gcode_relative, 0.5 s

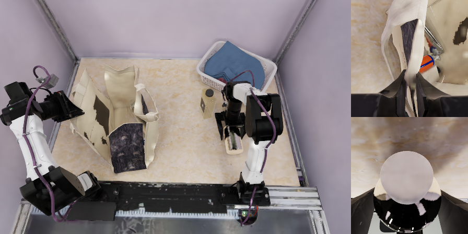R 260 -278 30, -31 -2 -95, 6 -100 1, 87. L 253 340 252, 67 -37 -64, -3 -88 48, 12. Camera -159 -41 965, 48 2 -88, 2 -100 -1

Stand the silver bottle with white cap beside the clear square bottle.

T1 G91 G1 X-0.4 Y-0.1 Z0.2 A-0.3 B0.2 C0.1 S86.6
T2 G91 G1 X0.0 Y0.0 Z0.0 A0.0 B0.0 C0.0 S0.0
